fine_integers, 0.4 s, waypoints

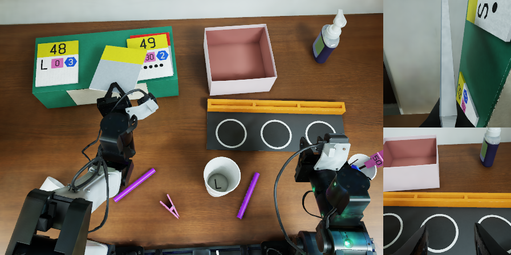R 248 -262 182, 93 -3 -38, -3 -100 -1, 37. L 417 211 176, 97 19 -13, -12 -7 -99, 5. Camera 26 38 897, 35 -2 -93, -4 -100 1
24790,-26206,18201,25953,-515,17457,3663,41731,21077,17601,-14336,11267,-10440,499

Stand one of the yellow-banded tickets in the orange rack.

25473,-24299,21232,29841,-3081,16643,3578,38915,15185,18159,-13863,14389,-13799,0
